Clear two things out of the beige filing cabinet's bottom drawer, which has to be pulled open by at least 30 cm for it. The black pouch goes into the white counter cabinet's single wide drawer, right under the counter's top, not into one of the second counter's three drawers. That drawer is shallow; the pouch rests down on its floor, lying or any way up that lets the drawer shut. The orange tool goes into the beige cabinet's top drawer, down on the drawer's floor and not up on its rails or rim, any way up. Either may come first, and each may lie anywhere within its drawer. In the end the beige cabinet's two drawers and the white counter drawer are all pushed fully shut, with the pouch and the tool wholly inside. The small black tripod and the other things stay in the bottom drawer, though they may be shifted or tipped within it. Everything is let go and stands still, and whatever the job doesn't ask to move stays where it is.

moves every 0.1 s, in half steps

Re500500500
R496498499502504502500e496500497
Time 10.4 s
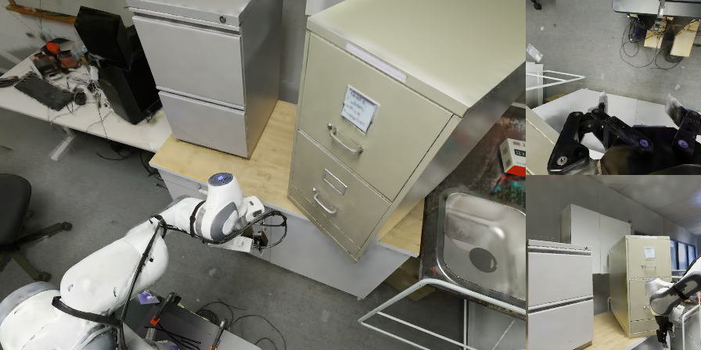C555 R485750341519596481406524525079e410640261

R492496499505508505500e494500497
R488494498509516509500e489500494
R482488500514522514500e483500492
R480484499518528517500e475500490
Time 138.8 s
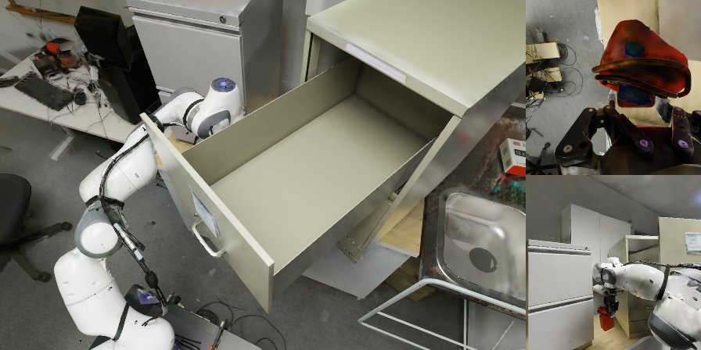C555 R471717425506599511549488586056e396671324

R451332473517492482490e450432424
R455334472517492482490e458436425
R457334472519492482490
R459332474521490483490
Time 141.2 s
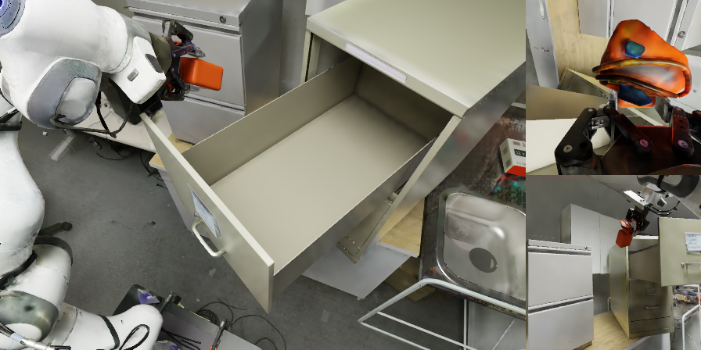C555 R464599383538568563520428566056e388646284

R559434480529486506490
R557436482530486504490
R562434478530488504490
R573430470531488506490
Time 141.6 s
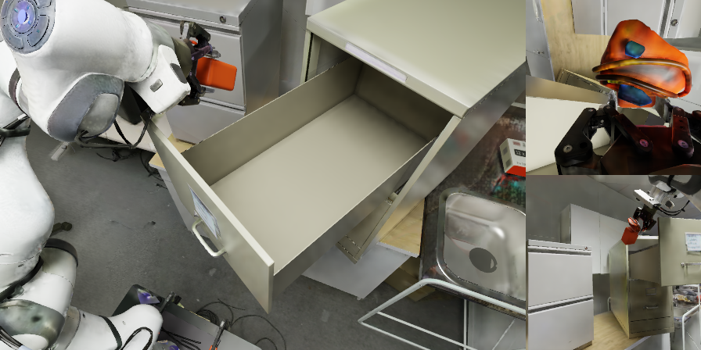C555 R472596378535565567522425562056e393644281

R562436478530488504490
R566436477530488504490
R564438479530488504490
R561436480530490504490
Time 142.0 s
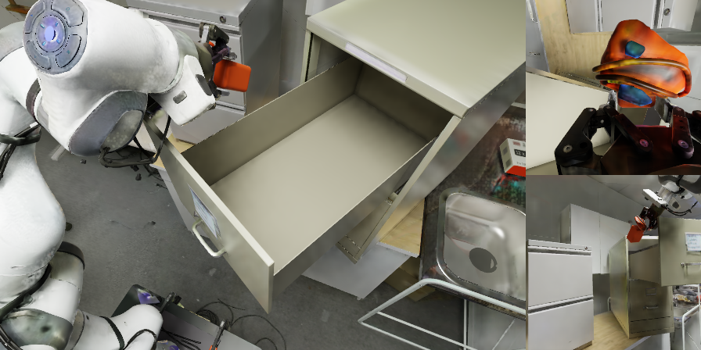C555 R480593372532563571524422558056e398643278

R557438484528490504490
R550440489526490502490
R544444492526490502490
R537448495524492501490
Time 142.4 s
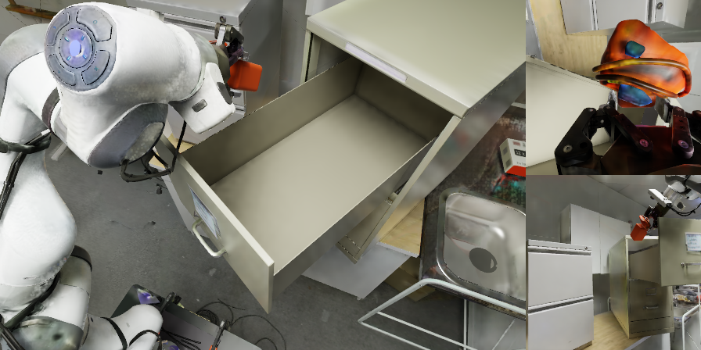C555 R486590369530561574526421555056e403642276

R533450496522492499490
R531452498522492499490
R531452498522494499490
R531454498522494499490
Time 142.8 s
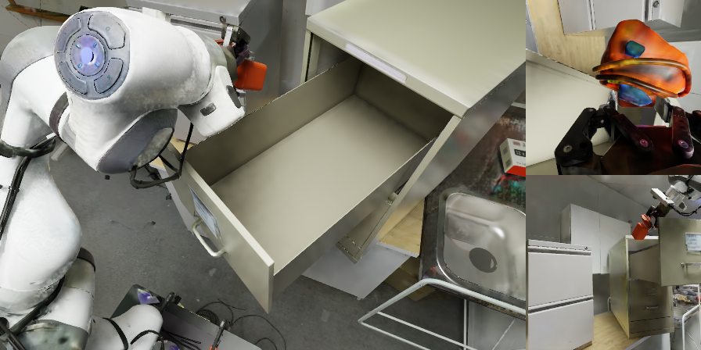C555 R488589368529560575526420554056e406641276

R531454498522494499490
R526456502520494499490
R524456503520494499490
R519458507518494499490
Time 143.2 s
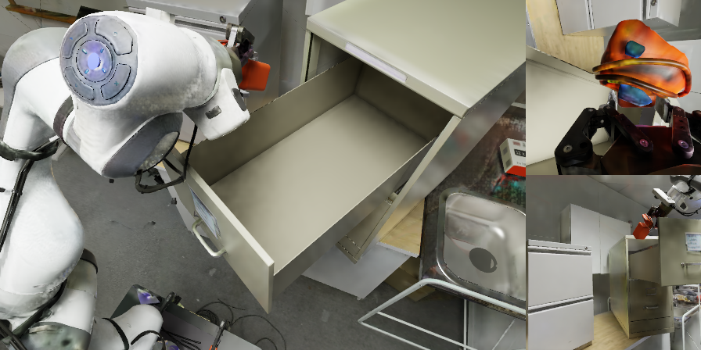C555 R490588366529559576527419553056e407641275

R517460508518494499490
R517462508518494499490
R517464510518494499490
R515468508516494498490
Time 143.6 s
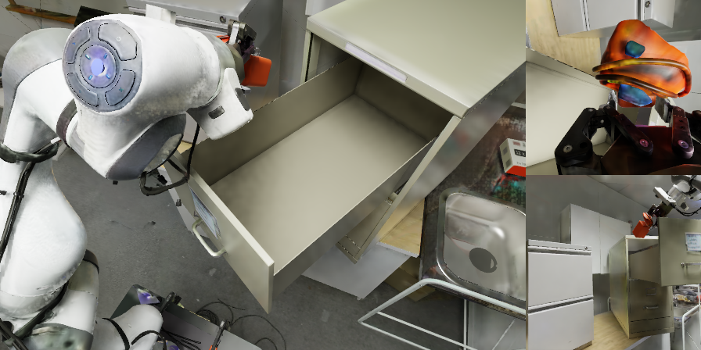C555 R491586367528556578526418550056e408641275

R511478506510496497490
R505488505506496499490
R499494504
R495498505
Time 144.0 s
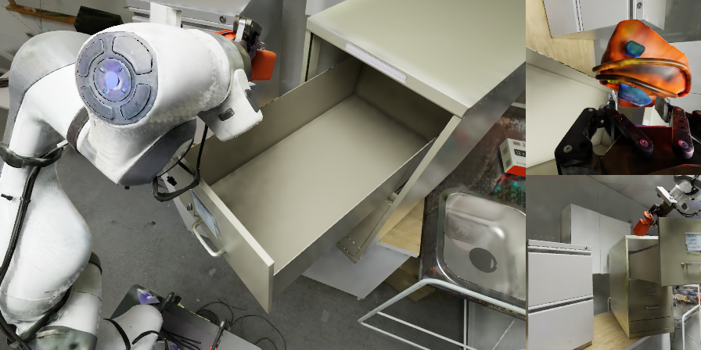C555 R493583367527552581525415546056e410641274

R493500505
R495502505
R497502504
hold
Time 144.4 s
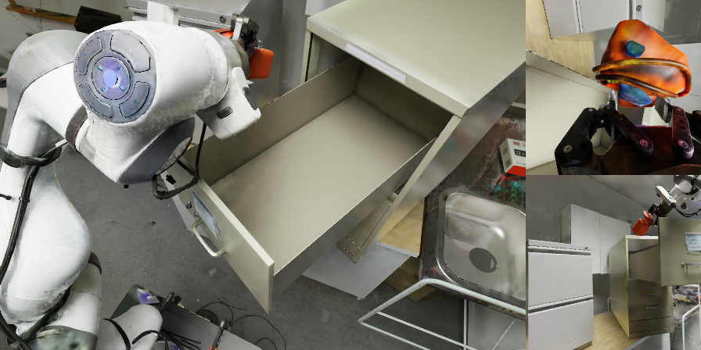C555 R492583367526552581524415546056e410641274

hold
R502504498
R502504498
R516524488493504505490
R529544480488508512490
R543568468481510520490
R550586460478512525490
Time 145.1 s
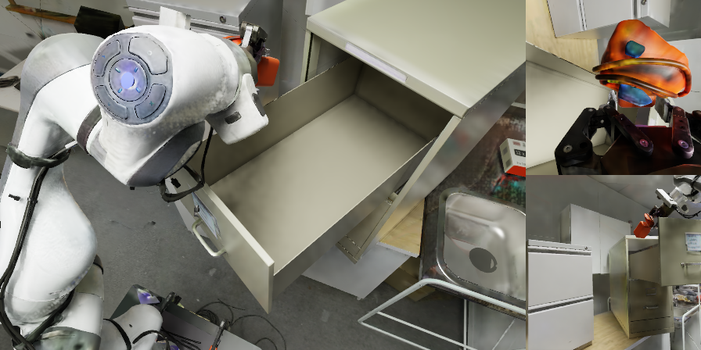C555 R495586366526555580527417548056e411641274

R544584460478512525490
R545582456476514527490
R541584453474514527490
R532576456476514525490
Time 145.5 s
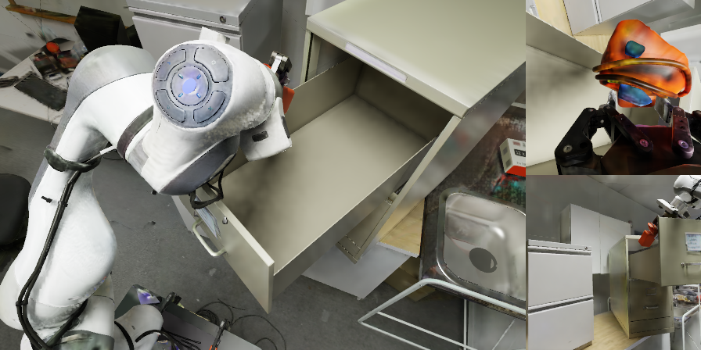C555 R504600361523566571540427555056e417641272

R527574451476512527490
R524576447474514529490
R515560454479512523490
R507560452478512525490
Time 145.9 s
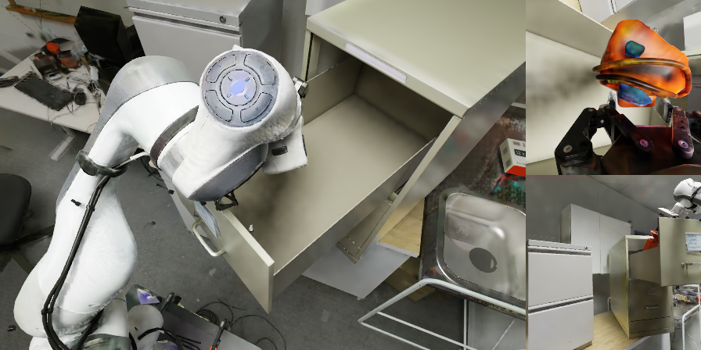C555 R509610356519575563551437559056e423642271

R499562449474512527490
R487568448470512528490
R479568449470512528490
R466564453470510528490
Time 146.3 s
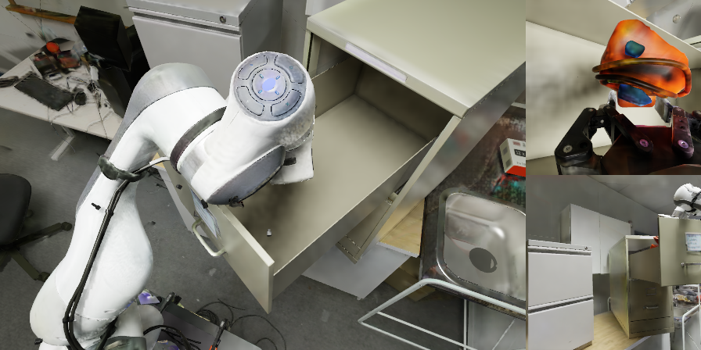C555 R510620350513584552561452563056e427643270

R456560454468510526490
R443556458468510524490
R435550459468510524490
R429548458469510522490
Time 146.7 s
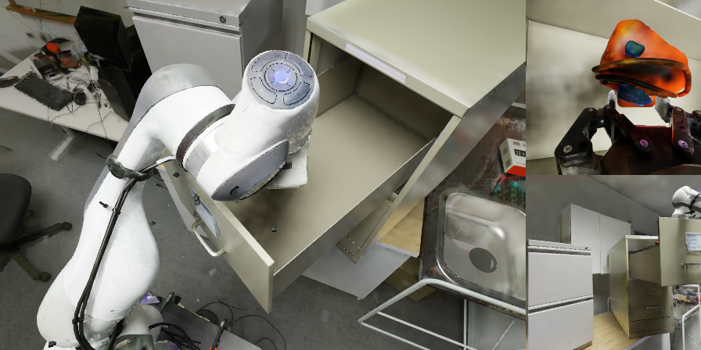C555 R505629346505591541567467566056e429643270

R427548458467510522490
R425548457465512519490
R425552455463512519490
R423554457463512519490
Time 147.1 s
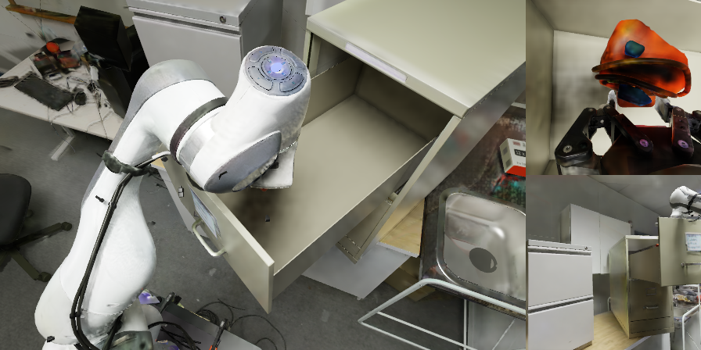C555 R497634343497595531571481567056e428643271

R427552458463512517490
R441544461468510514490
R450542465472508510490
R456540468477508509490
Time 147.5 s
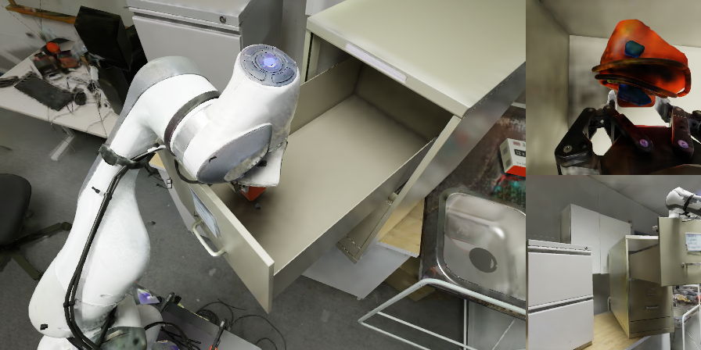C555 R491639341492597522573491567056e425643272

R460540466479506509490
R465534465481506507490
R466530467485506508490
R470528468487504506490
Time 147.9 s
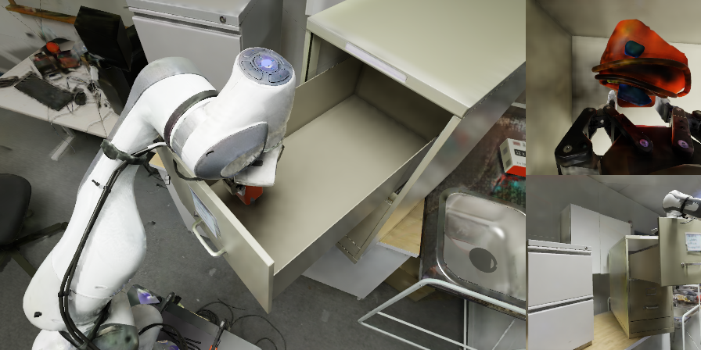C555 R489642341491598518574495567056e422642273

R472528468489504507490
R476528468489502505490
R480530471489502505490
R482526473492504503490
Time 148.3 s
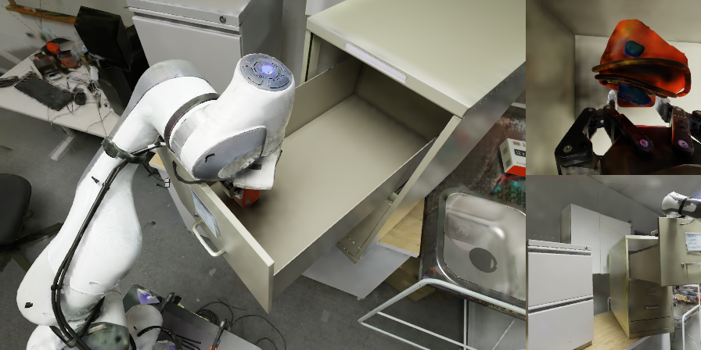C555 R488645340489598516574497567056e419642273

R483520475492504503490
R485516476494504501490
R487512476494504501490
R487510476494504501490
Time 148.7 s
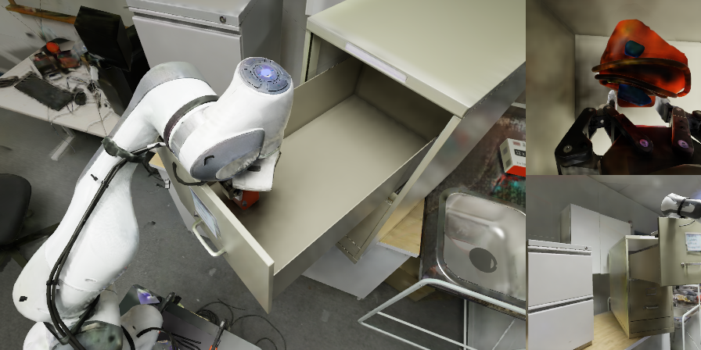C555 R488646340489598516574498567056e417642274

R487508476494504501490
R487508478494502501490
R488506484
R489504488
